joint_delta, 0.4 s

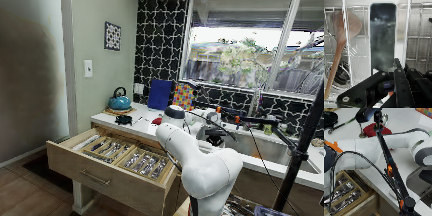R joints -14 84 -84 -94 75 102 -31, 643 175 156, 5 -20 -98, -24 95 -21, 3. Camera -484 -111 747, 77 57 -28, 62 -78 11

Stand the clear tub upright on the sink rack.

R496497503496520497474497
